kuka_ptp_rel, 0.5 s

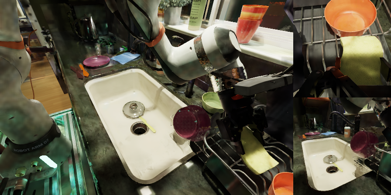R joints -11 22 -13 -116 -60 133 -58, 530 -365 108, -8 -71 -69, -99 16 -4, 66. Camera 180 -415 452, 37 69 -62, 88 -48 0

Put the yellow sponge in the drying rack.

PTP_REL {A1 0.00, A2 -0.20, A3 -0.02, A4 -0.11, A5 0.37, A6 0.15, A7 -0.17}
GRIP(88.4)
